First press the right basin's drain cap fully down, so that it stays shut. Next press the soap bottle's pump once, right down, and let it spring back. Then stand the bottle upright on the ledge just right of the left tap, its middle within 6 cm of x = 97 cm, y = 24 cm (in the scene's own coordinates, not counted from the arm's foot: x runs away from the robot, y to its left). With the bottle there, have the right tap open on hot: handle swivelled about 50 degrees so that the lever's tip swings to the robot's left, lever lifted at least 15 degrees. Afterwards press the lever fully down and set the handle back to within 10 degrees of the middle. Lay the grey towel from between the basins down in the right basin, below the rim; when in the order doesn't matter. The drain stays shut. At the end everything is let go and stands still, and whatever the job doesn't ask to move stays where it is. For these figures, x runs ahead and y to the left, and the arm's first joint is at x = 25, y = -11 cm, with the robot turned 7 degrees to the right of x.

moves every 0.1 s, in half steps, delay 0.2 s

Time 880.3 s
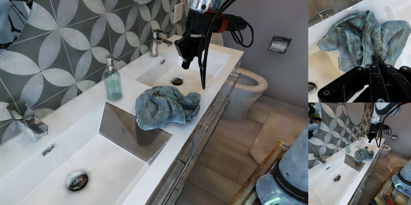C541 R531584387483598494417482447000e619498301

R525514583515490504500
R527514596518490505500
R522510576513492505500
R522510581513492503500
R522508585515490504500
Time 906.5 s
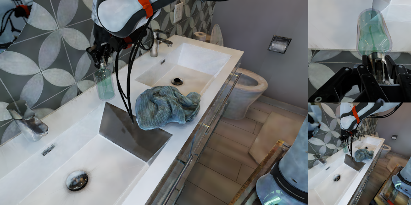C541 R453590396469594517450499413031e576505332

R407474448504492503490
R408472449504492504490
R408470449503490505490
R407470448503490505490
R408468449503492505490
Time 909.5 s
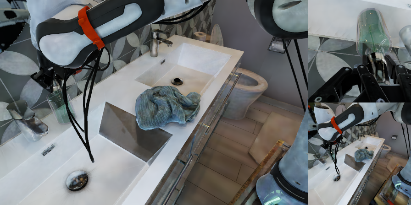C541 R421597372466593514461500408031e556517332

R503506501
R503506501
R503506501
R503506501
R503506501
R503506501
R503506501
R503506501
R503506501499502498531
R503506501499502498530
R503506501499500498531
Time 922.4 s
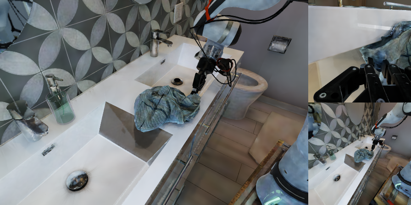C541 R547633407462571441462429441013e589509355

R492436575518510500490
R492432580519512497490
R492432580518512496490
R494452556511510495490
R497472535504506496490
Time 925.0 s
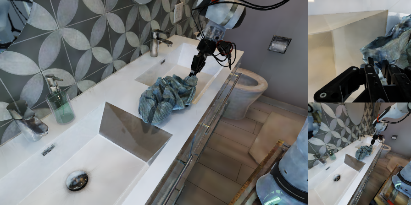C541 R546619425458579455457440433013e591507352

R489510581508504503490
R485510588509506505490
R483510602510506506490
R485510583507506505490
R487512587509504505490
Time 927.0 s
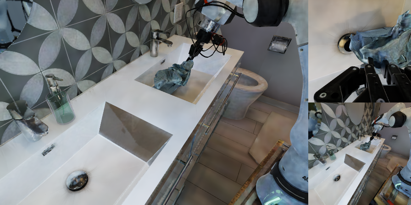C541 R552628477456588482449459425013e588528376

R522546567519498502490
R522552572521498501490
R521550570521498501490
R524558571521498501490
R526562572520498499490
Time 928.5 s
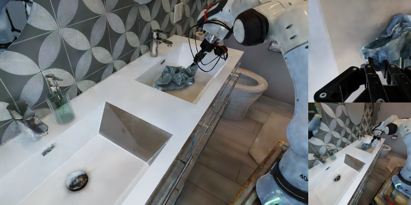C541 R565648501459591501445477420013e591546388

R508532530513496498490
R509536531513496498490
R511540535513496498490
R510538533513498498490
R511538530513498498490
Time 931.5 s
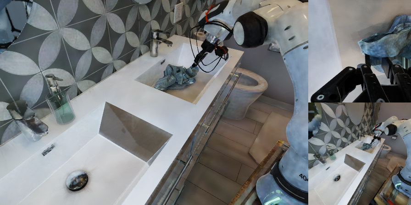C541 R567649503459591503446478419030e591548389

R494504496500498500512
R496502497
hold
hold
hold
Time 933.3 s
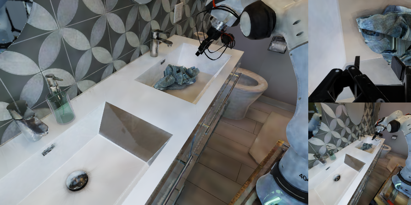C541 R570625504456589507447480418061e593536382

R409394415531510509500
R407398410532510511500
R406400413535510512500
R406402417535512512500
R411422437529508510500
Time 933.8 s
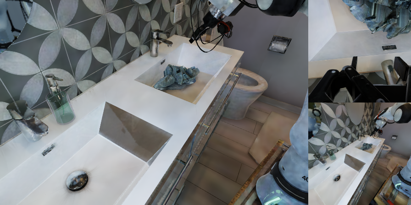C541 R555606497451584523444490418061e591519368

R415442455522504509500
R425458475518502509500
R452476488513502505500
R460486500511502504500
R463490507510500502500
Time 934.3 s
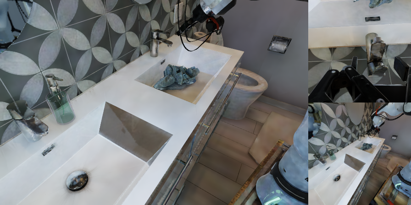C541 R536593490445575536442497419061e590510356

R462490510510500502500
R463492516510500502500
R465492519508502503500
R469494522507502501500
R472494525509502500500
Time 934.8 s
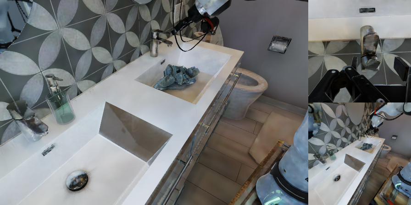C541 R530592489443573537443497418061e589510356

R473494527509502500500
R472494525509502500500
R474494524507502501500
R480496523507502501500
R484496521506502499500
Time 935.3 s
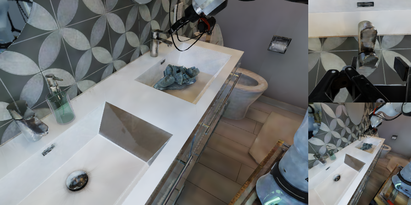C541 R526591490441572537444497417061e588511357

R489496519506502499500
R491496518506502499500
R490496516506504499500
R492496515506504499500
R494496514506502499500
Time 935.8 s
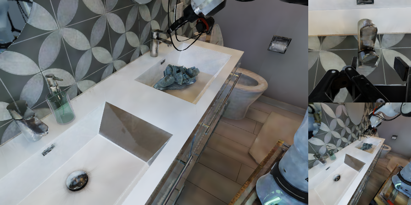C541 R525591491441572538444497417061e587511357

R495498509
R499500507
R502500504
hold
hold
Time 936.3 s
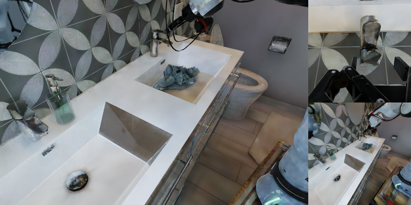C541 R524591493442571540443500418061e586512358

hold
R492510506
R481520512
R477528516
R480524514
R483522515
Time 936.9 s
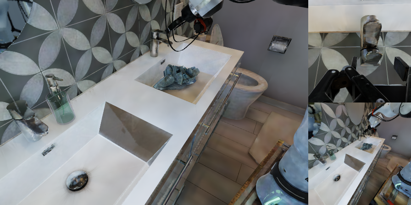C541 R523593493442571540443500418061e586513359

R485518514
R487514513
R487514513499500498500
R487512513
R486514512
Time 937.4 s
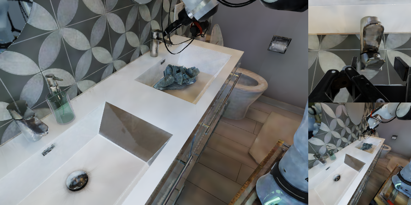C541 R520596495442571540443500418061e584516362

R487512509
R489510505
R493506504
R496502502
hold
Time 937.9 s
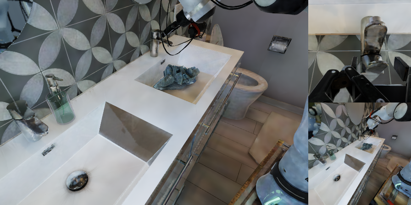C541 R518598497442571540443500418061e583518364

hold
hold
hold
hold
hold
hold
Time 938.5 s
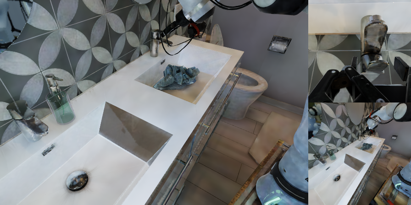C541 R518598497442571540443500418061e582518364

hold
hold
hold
R501500502
hold
R498500501500500500460
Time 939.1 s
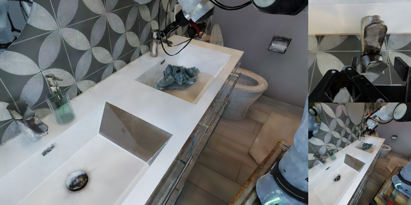C541 R518598497442571540443500418061e582518364

R498500501500498500460
R498500501500498500460
R498500501498500501460
R498500501498500501460
R497500499498500501469
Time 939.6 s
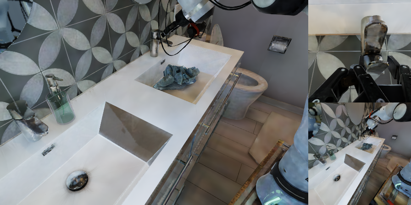C541 R518599497443571540443500418031e582518364

R498500501498500501470
R500500500498500501470
R498500501498500501470
R498500501
R498500501
R498500501
R498500501
R493498495501512502490
R488496490501526502490
R484492486496540497490
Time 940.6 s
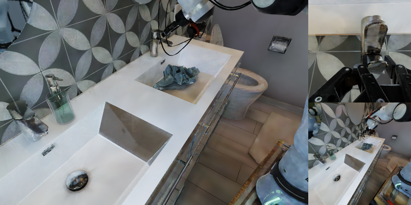C541 R518599497443572540443500418030e582518364

R479486484494548492490
R475482486492552488490
R472478489491552487490
R470478493492550488490
R470478497492548488490
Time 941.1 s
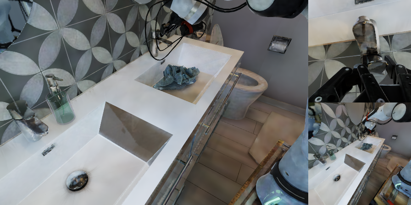C541 R515597494459579546423497436030e575518359

R471478501490544489490
R472476503488542488490
R472476507486540489490
R473476509486540489490
R474478511485538492490
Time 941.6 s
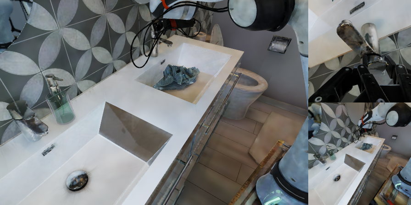C541 R511596492480586547406498465030e566521354

R475478512488536493490
R480482514490526494490
R481482516488520495490
R485480519487518495490
R486480522485510496490
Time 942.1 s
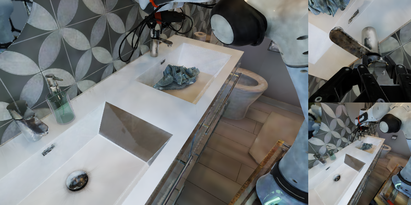C541 R507594492494591541401499489030e559528357

R489478523483502497490
R494480523488498499490
R495484521492494502490
R494486519497494504490
R495486521500494504490
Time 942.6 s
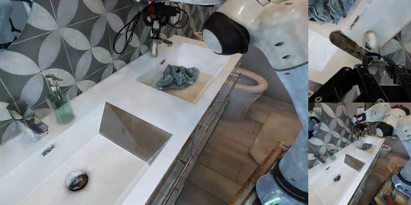C541 R506593493501595532400502496030e558535363

R495486521501494506490
R495486521504494507490
R495486521504494507490
R495486521504494507490
R495486521504494507490
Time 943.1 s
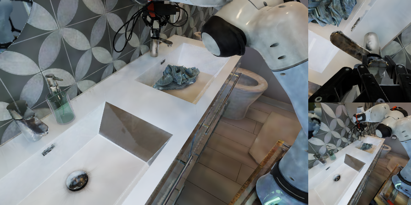C541 R506593493502595530400503496030e559537365

R495486521504494507490
R495486521506494508490
R495486521506494508490
R495486521506494508490
R496490515506494508526
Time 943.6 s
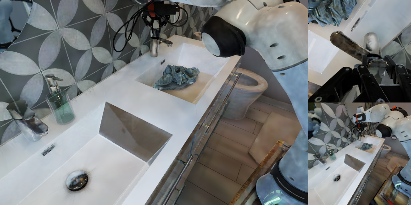C541 R506593493502596530400503496030e559538366

R498492510506494508526
R498482510511494508526
R503478501512494507518
R505462491519496506510
R508446480522496505500
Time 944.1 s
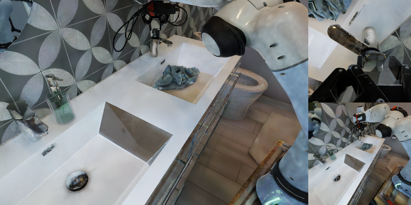C541 R505590496499593536400501495054e558536364

R512454470520496504460
R515470462516498505460
R519500462507498505460
R523524464500498504460
R523532471497498504465
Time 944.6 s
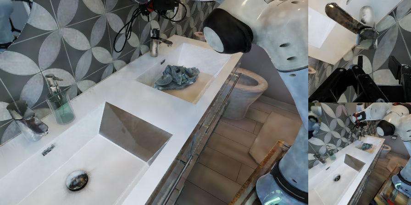C541 R503579497498586551400501494035e557531358

R523528473496498502474
R519520475496498502483
R516514474495498503492
R516512474495498503500
R516510474495498503500
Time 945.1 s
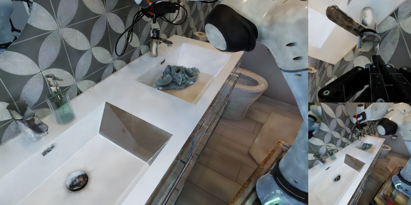C541 R504582497498586551400501494000e557529356

R517514476495498503500
R521522479494500501500
R526532485493500499500
R525536492495500498500
R517530498
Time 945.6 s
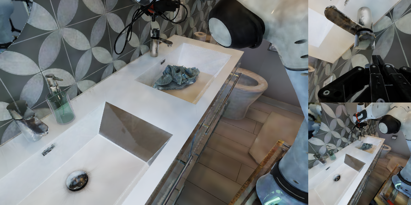C541 R504580494496586551400499493000e558526353

R507518501
R501504502
R497496504
R497492504
R498494505
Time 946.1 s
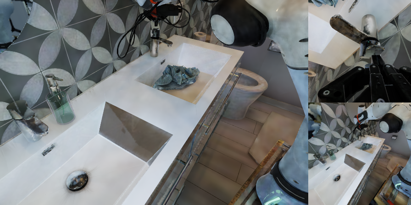C541 R506584493496587549400500493000e559525353

R498494505
R498496505
R498498505
R498498505
R500500504
R500500504
R500502504
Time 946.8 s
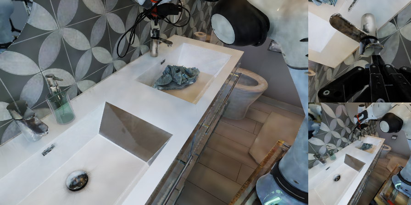C541 R506583493496587550400499492000e559525353

R500502504
R501504502
R501504502
R501504502
hold
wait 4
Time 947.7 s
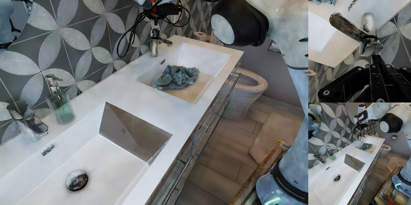C541 R506583494496587550400500493000e559525353

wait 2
R500516500
R500532500498504501500
R500542491
R500544482
R499542476
R500544469
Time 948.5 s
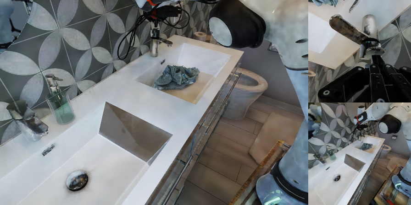C541 R506587494497587549400501493000e558526353

R501550466
R502552463
R505550464
R506548466
R506544468
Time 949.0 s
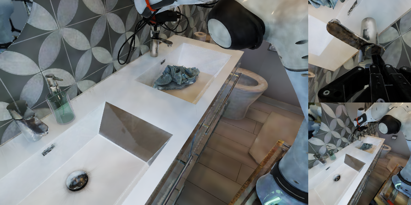C541 R505590493497586550400501493000e557527353

R507542470
R506536472
R507532474
R507504479
R508474480
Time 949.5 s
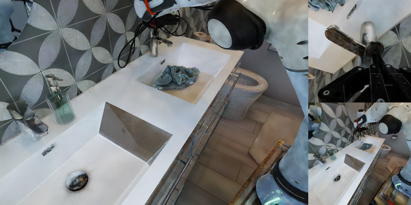C541 R505593492497586550400501492000e557526352

R508478480496504502540
R506484481496504502540
R506494481497504504540
R505502484497504504540
R505528482499504503535
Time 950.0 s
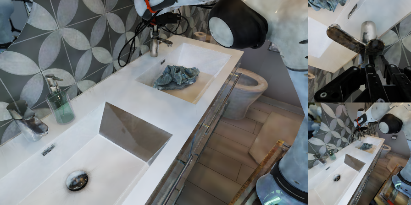C541 R505591492497587550400501492020e557526352

R505554479499504503526
R504556480499504503518
R502548486502504504509
R510526493503488505483
R518508496503470505482
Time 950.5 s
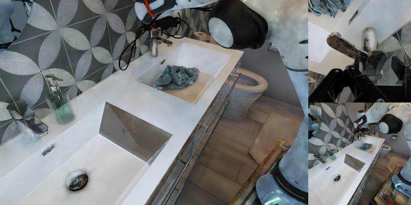C541 R506598490498588548400502493054e558526352

R528500497503456505482
R535494494499448507489
R536490491498446510500
R535488489498444510500
R534488492500444509500
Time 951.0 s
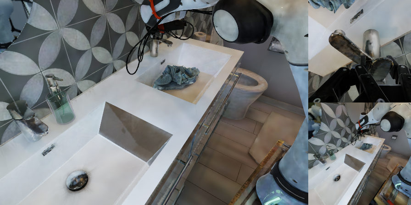C541 R510601493488588546405503470036e562524355

R530488494502444508500
R528488497504444507500
R526490498504444507500
R525492501501444506500
R523492502498444505500
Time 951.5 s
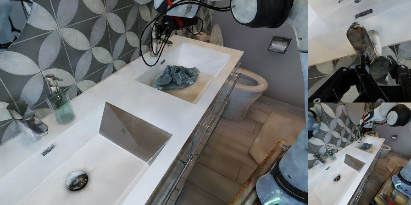C541 R515600495471588539421501438036e572521361

R515492499498460505500
R506492499500476504500
R496492496500490504523
R489490492500496504523
R500470482500498504521
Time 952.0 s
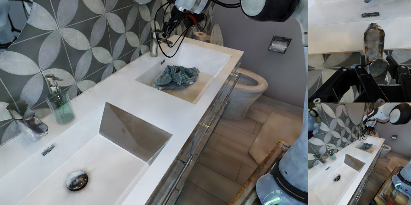C541 R520599497463588531438501422039e578521365

R517450471499498503512
R539418456497498504529
R558392442497498504525
R553414445498498501523
R541450448496500500514
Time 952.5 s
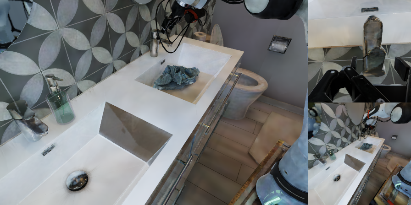C541 R520591496461587531438501421067e580519363

R524488455496500500506
R514512464
R511520472
R508516476
R507510479
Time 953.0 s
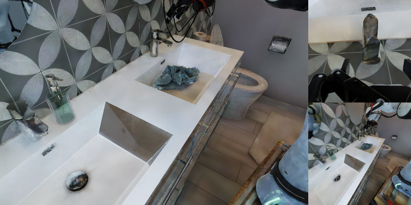C541 R525582492460587530438500421085e584513358

R505504484
R505500491
R504498498
R502500504
R501502506
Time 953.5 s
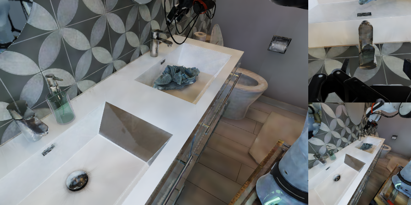C541 R526583489460587529439498421085e585512356

R499502507
R499502507
R498500505
R498500505
R498502505
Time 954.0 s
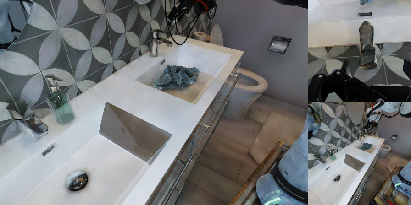C541 R526583489461587530438499421085e585511356

R498502505
R498502505
R498502505
R498500505
R498500505
R498500505
R498500505
R498500505
R498500505
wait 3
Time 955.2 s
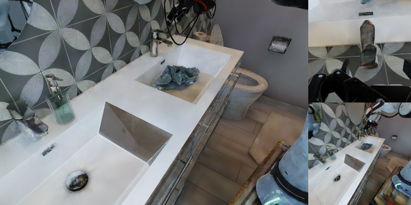C541 R526583490461587530438499421085e585512356

done
